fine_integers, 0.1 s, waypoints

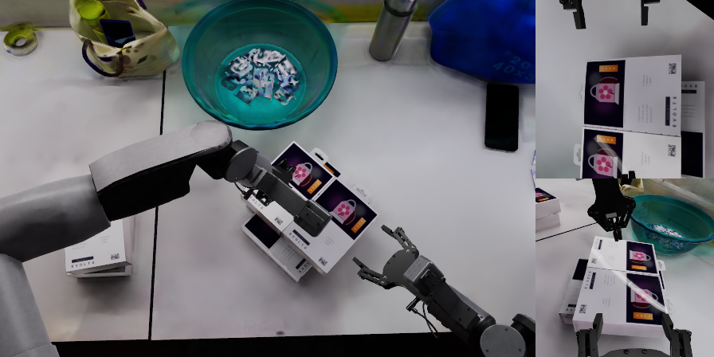R 298 -206 170, 68 59 -44, 70 -70 15, 70. L 417 -52 158, 9 -38 -92, -72 61 -32, 0. Camera 147 -9 1021, 32 -1 -95, -2 -100 0
29759,-20594,16988,-22155,-10449,-14688,7040,41721,-5233,15766,12055,-27529,6046,0

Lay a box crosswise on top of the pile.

29761,-20642,16980,-22169,-10440,-14688,6957,45456,6320,15492,14570,-26642,5416,0
